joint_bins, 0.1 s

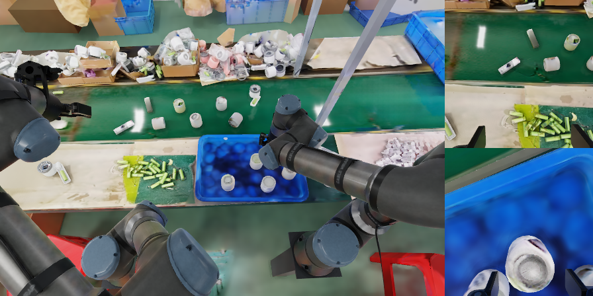R joints -57 -89 -130 -51 90 55, 407 -250 81, 0 0 -100, -39 -92 0, 71. L joints -44 -52 -110 -86 70 41, 370 413 426, 48 1 -88, 2 -100 0, 88. Camera -98 -22 975, 51 -1 -86, -5 -100 -2

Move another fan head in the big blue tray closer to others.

128 128 128 128 128 128 206 128 128 128 128 128 128 255
